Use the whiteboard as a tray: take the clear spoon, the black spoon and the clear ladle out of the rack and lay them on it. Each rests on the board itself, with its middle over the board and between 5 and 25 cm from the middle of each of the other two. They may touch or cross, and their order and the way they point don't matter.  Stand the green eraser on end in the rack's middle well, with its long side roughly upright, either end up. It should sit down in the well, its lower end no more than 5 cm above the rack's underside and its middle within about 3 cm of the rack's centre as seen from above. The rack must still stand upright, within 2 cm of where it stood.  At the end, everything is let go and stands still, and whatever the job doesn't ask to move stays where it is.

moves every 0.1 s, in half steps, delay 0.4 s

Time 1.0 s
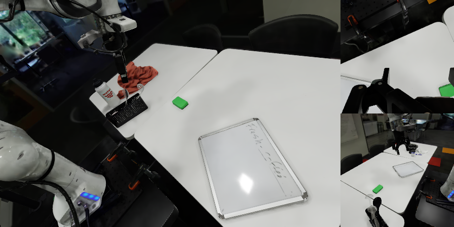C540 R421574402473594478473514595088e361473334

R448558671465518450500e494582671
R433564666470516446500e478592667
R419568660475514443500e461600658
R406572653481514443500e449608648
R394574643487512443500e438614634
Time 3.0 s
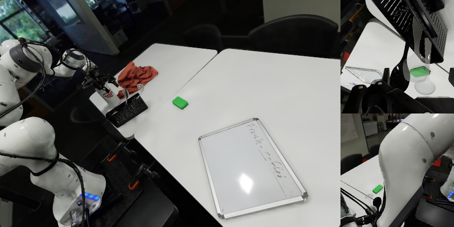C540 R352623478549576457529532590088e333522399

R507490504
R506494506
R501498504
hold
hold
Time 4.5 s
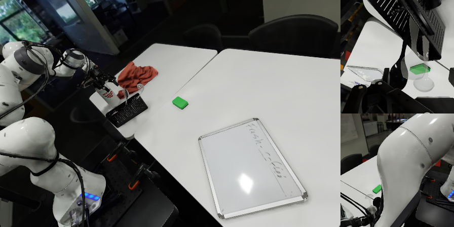C540 R352622480550575457531531590085e333525400

R526562469504498501477
R520546475504498501487
R517534478
R514528480
R516524482
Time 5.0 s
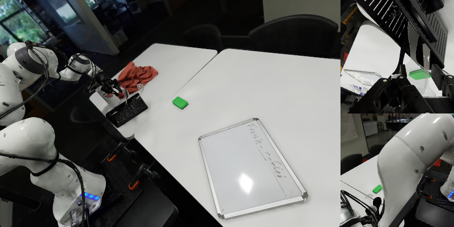C540 R357633476550575457531530590033e334525400

R513518485504498501500
R513516485
R513516485
R514514483
R516514482
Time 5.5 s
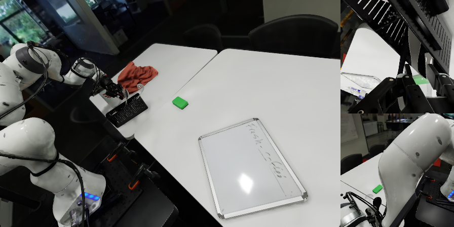C540 R359639474550576458531530590030e335525400

R513510485
R511506486
R509502489
R507498490
R506498492
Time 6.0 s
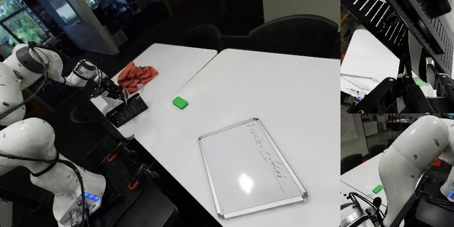C540 R361642473550576458531530590030e336525400

R506498492
R507496490
R507494487
R506494489
R503496492
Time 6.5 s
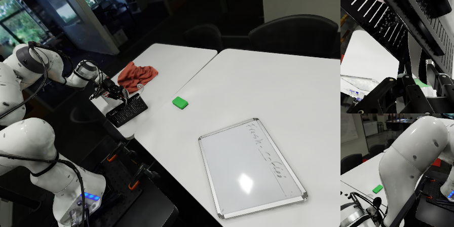C540 R361643473550577459530529591030e336525400

R501498496
hold
hold
R497502503
R499502504
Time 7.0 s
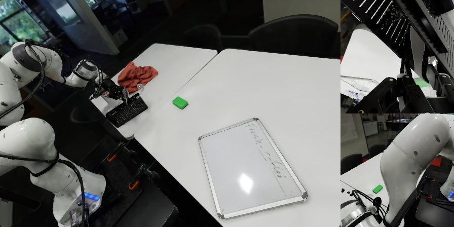C540 R362642471549577460530528591030e336522399

R499502504
hold
R500504503
R500504503
R500504503500500500470
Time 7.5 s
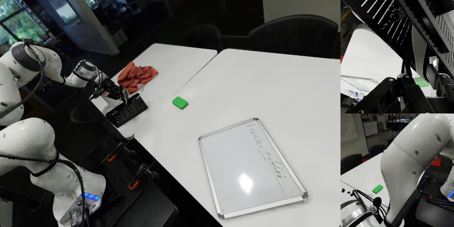C540 R362641471550577460530528591030e336522399

R500504503500500500470
R500504503500500500474
R500504503500500500483
R500504503500502500486
R501504501500502500488
R501504501500502500488
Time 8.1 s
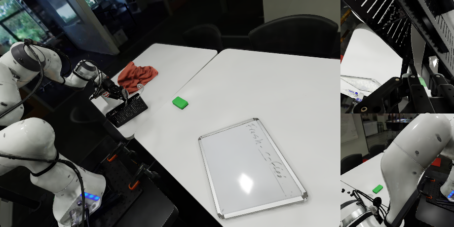C540 R362641471550577460530528591015e336522399

R501504501500502500488
R501502501
R501502501
hold
hold
R499476496
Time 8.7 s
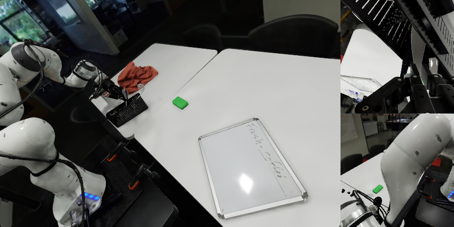C540 R362642471550577460530528591012e336522399

R497452491
R504408487
R510366485
R524334482
R536322476500496506490
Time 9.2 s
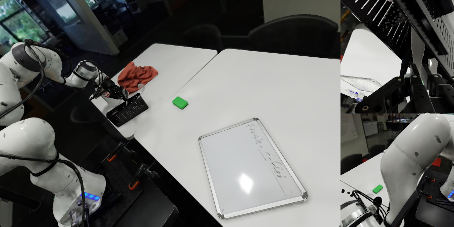C540 R362641472550577460530528591012e336521399

R553334448501498513490
R566352422503500517490
R578372391504502521490
R554414400503500520490
R549424393505500523490
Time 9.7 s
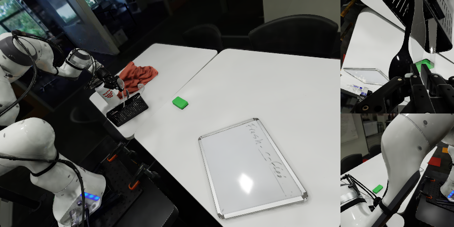C540 R367618474549578460534525591012e339510393

R548426386508500526490
R555416376510502530490
R562406369512504536490
R564400365515504538490
R535430393512500530490
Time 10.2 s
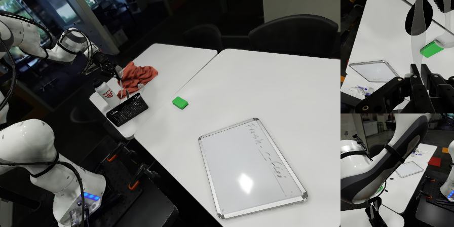C540 R382599462541582461537525590012e347492379

R504462424510498521490
R475492452505494514490
R465510470503492511490
R468514478501492510490
R473510481503492509490
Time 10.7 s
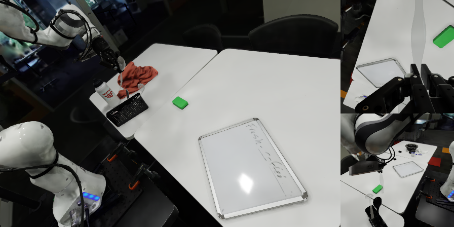C540 R398583446527589464540524589012e354480363

R479504481501494507490
R487496484501496504490
R493494490
R497494494
hold
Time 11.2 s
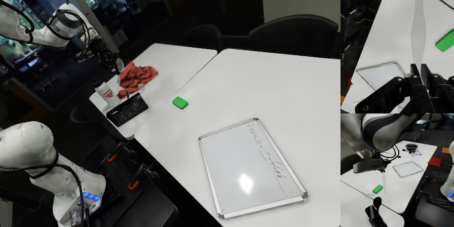C540 R395585443525590465536525590012e355478358

hold
R501504504
R501504504
R503504506
R503504506
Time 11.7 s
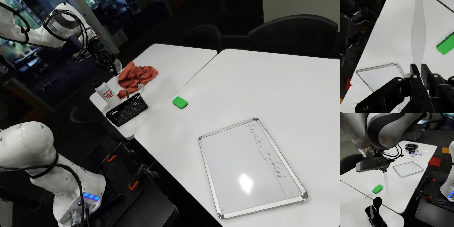C540 R393583441524591466535524590012e355477355

R503504506
R503504506
R503504506
R503502506
R503500506
R503498506
R501496504
R503496503
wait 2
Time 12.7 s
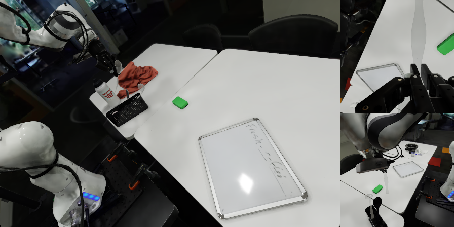C540 R393584442524591466535525590012e355477356

hold
R501500496
R507500496e501500501
R524506496497502503490e507504510
R554514495496504504490e515510521
R588524495494506508490e526516536
R620538492493506513490e540526547
R649552486493506518490e556534557
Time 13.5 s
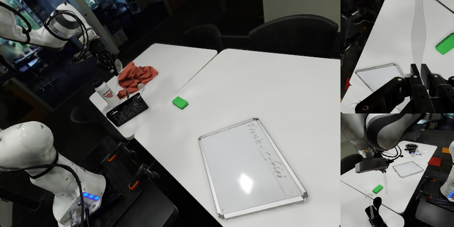C540 R394584442524591466535524590011e356477357

R674566478493506521490e573544563
R696578463495506524490e593554563
R711592445497508525490e612564558
R723604422500508528490e630574547
R728614395502508531490e645584531
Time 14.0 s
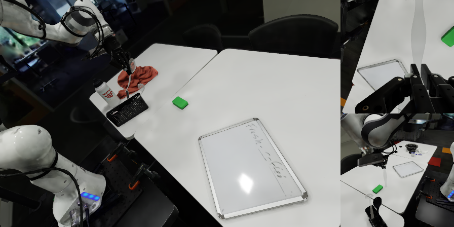C540 R417590438516591461539531587011e364482363

R728624370507508533490e658592510
R655590410507506524490e615570503
R648594394510506524490e619576484
R644602373512506524490e622582465
R656618331519508526490e636596439
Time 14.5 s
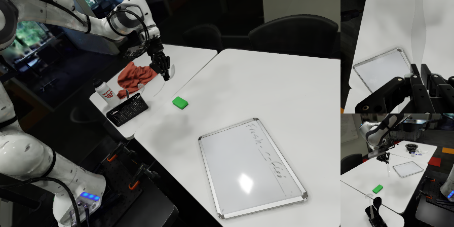C540 R460609417497591459541539583011e385493369

R619594367517506520490e604574449
R614602344521508519490e604582429
R601606334522508517490e599588415
R596616309525508517490e596598395
R586624287530510516490e591604378
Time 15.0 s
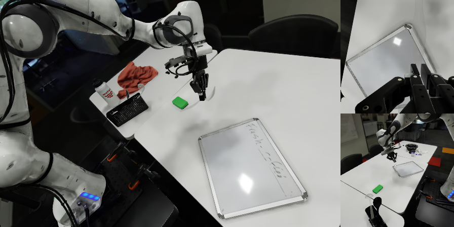C540 R489628386479591465541541582011e408507362

R569624287531512512490e578604371
R552614307530510507490e559598378
R536598339527508505490e542588392
R525578377521506502490e526574413
R519558417517504500490e516558437
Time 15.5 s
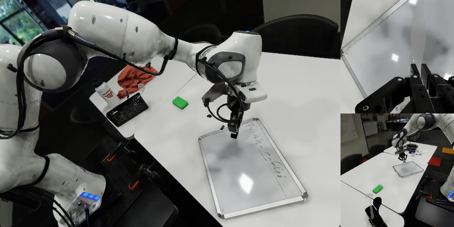C540 R503649345465592481544534583011e425522343

R518538455511500497490e510540462
R516518487507498496490e504522484
R516506504503496497490
R514504511501496496490
R510504510
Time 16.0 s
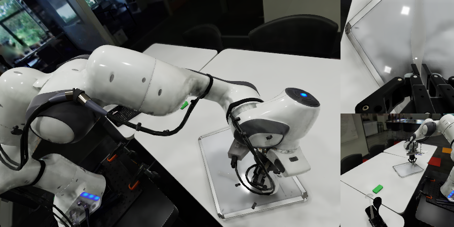C540 R506665317461592496549525583011e432535325

R508504509
R508504506
R508504506
R507504504
R503504503
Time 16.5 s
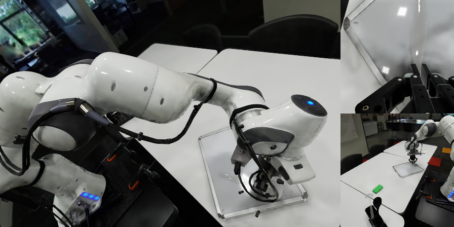C540 R507665316461592497549523584011e432536323

hold
hold
hold
hold
hold
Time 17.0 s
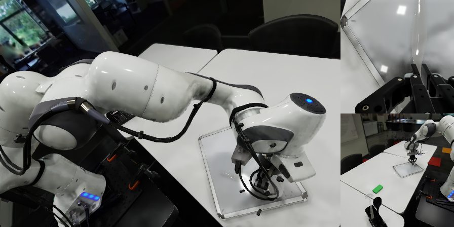C540 R508665317463593497548523584011e432537323

hold
R499504499500500500523
R499504499500500500523
R499504499500500500521
R497498497500498503512
R497496500
R497496500
R497496500
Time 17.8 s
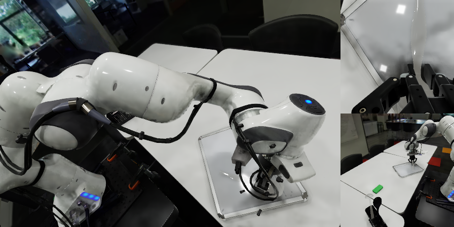C540 R508666317463593497549522585032e432537323

R497496500
R497496500
R497496500
R497496500
R497498500
R500466500
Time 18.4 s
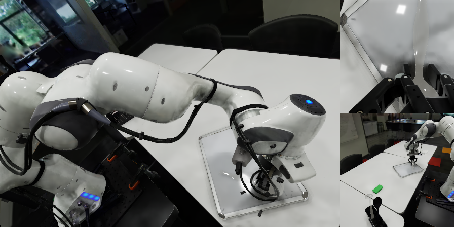C540 R508666317463593497548522585034e432537323

R506434500
R496398510500500497540
R480366520500498494540
R443358547501496493540
R406362570502494490540
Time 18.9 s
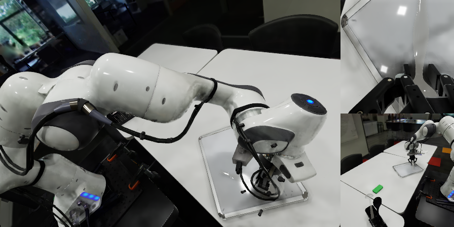C540 R508665318462592497548523585034e432535324

R407400557501496493532
R392410564502496490522
R382412568503498486512
R372406578502498482500
R392420558500500486500
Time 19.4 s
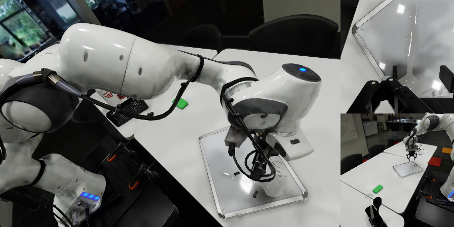C540 R506646326466594496545520587076e426520327

R386412561500500486500
R383408564500500483500
R373404573503498480500
R396422554502500484500
R400432547502502484500
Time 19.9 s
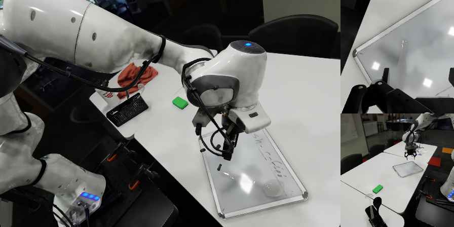C540 R492634339471596496541516590088e414500331

R408442540502502484500
R408448543502502484500
R422458534502502487500
R420458539500502486500
R417458541502502484500
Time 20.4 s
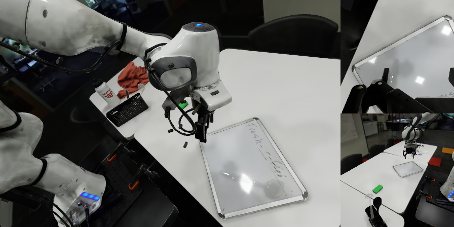C540 R478622351478597497538512592088e399486333

R410458548502502484500
R423464536502502487500
R420464539502502484500
R419468540502502484500
R410470546503500483500
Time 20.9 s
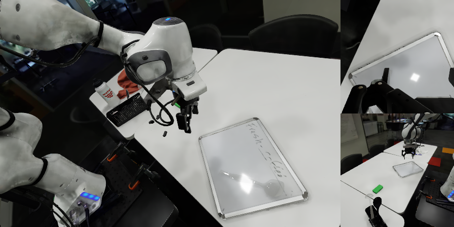C540 R468617361483599498536509593088e388480334

R423474533502502484500
R420476533502502484500
R418478536502502484500
R412480544503500483500
R425484532502502484500
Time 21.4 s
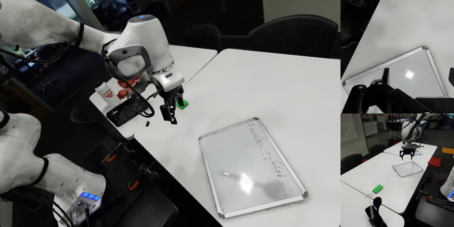C540 R457613372488599498533505594088e378476334

R423486533502502484500
R423488533503502483500
R416490540503500483500
R426492530502502484500
R425492529503502483500
